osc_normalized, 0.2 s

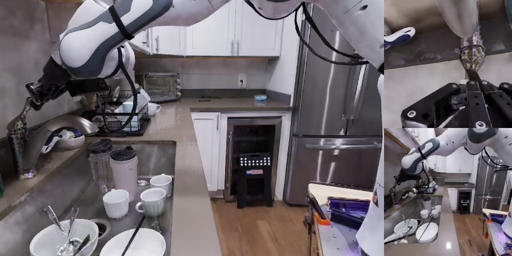R 889 74 218, 70 9 -71, -12 99 1, 0. Camera 246 530 323, 35 -91 -25, -93 -36 1

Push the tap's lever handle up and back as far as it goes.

[0.047, 0.016, 0.015, 0.000, 0.000, 0.000, 1.00]
